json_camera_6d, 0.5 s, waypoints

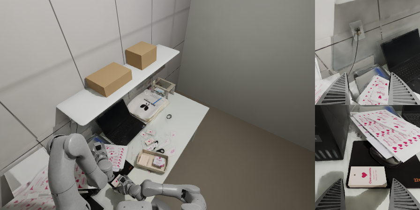R -302 611 1185, -56 21 80, 61 -55 57, 110. L -449 293 1064, -54 -17 82, 84 -20 51, 99. Camera 1311, 3 -70 -72
{"right": {"position": [-0.302, 0.611, 1.185], "rotation": [-0.564, -0.807, -0.178, 0.610, -0.551, 0.569], "gripper": 0.110}, "left": {"position": [-0.449, 0.293, 1.064], "rotation": [-0.077, -0.966, -0.246, 0.836, -0.197, 0.512], "gripper": 0.099}}

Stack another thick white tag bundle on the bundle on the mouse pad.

{"right": {"position": [-0.294, 0.558, 1.123], "rotation": [-0.516, -0.819, -0.251, 0.603, -0.556, 0.572], "gripper": 0.112}, "left": {"position": [-0.449, 0.293, 1.064], "rotation": [-0.076, -0.966, -0.246, 0.837, -0.196, 0.512], "gripper": 0.099}}
